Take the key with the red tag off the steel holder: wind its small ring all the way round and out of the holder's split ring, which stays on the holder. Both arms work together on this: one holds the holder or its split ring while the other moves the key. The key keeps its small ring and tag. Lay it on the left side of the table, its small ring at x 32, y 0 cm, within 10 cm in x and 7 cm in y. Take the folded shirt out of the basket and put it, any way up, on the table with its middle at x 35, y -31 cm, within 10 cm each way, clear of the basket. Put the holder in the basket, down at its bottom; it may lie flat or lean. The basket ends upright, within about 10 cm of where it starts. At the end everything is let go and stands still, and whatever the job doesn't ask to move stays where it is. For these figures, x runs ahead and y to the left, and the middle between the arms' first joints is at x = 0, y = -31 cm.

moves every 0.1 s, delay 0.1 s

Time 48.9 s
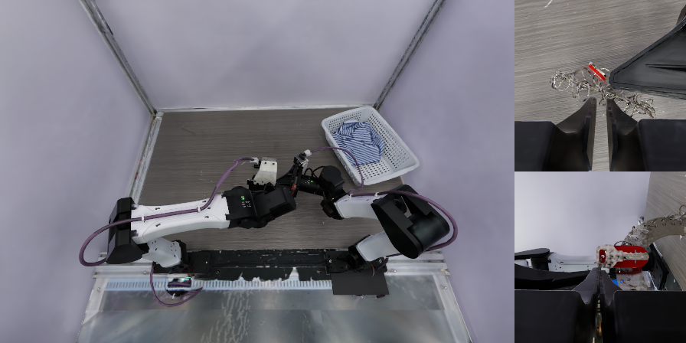C559 R502666338404501527501600497002 L498667333511557581599499486012

L502501502
L502501502
L502501502
L502501501
hold
hold
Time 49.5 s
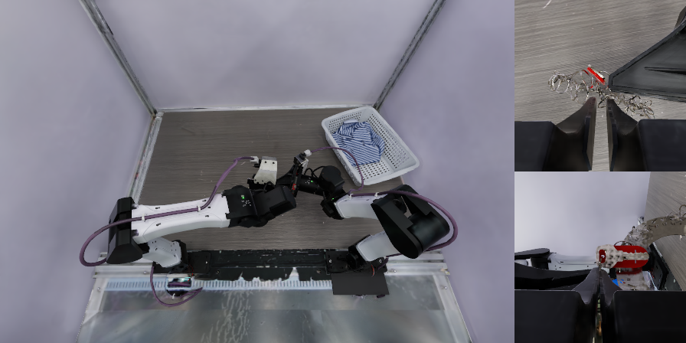C559 R502666338404501527501600497002 L498667333512557581599499486012

hold
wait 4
L500500500500500500495
L500500501500500500495
hold
hold
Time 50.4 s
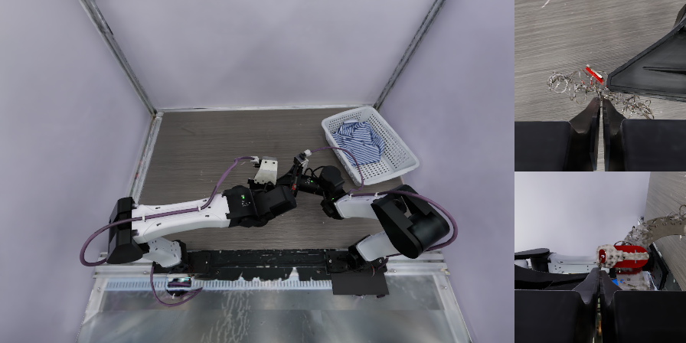C559 R502666338404501527501600497002 L498667333512558581599498486004

hold
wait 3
L500501500500500500496
hold
hold
hold
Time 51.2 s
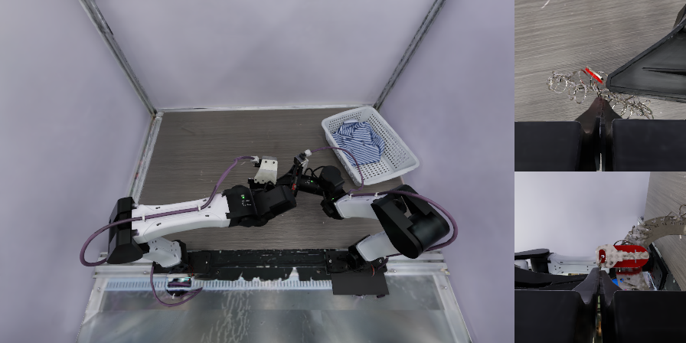C559 R502666338404501528501600497002 L499667334512558581599498486000

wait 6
L499501500500500501514
L499501500500500501512
L499501500500500501511
L498501500
L498502501
L499504502
L499504502
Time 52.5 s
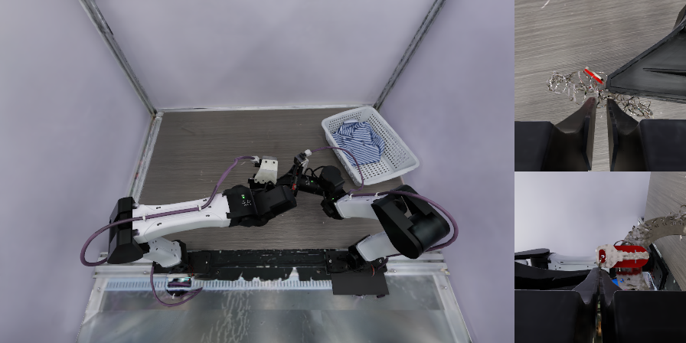C559 R502666338404501528500600498002 L499667334512558581599498486012

L499504501
L498505499
L498505499
L498505499
L498503499
